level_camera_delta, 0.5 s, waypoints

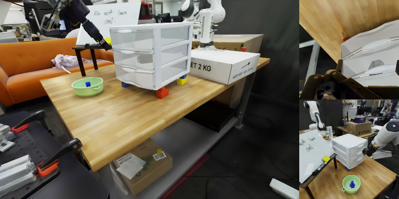R -162 75 582, 51 83 21, -36 -2 93, 83. Camera 315, -2 46 89, 100 5 0

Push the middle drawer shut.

done
